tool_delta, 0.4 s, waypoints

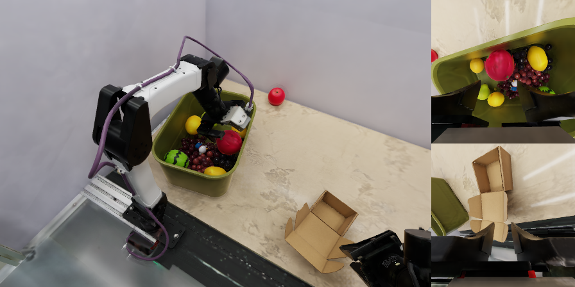R 329 600 139, 7 80 60, 50 49 -72, 42. L 24 568 513, 47 88 -9, -52 20 -83, 83. Camera 741, 1 78 63, 100 -1 0

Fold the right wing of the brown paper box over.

R501502516500500500501 L496500537500500500501
